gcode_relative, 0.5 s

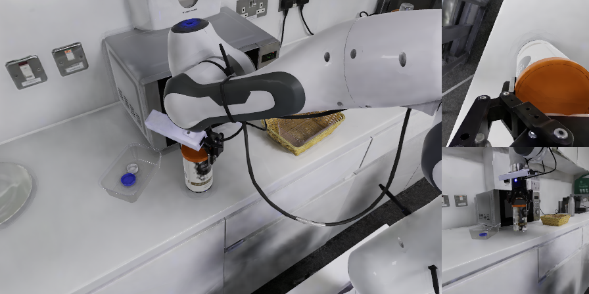R 464 182 127, 0 0 -100, 90 43 0, 75. Camera -54 444 741, 59 -38 -71, -53 -85 0

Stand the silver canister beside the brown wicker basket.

G91 G1 X1.4 Y-33.5 Z0.3 A0.0 B0.2 C-1.4 S35.1
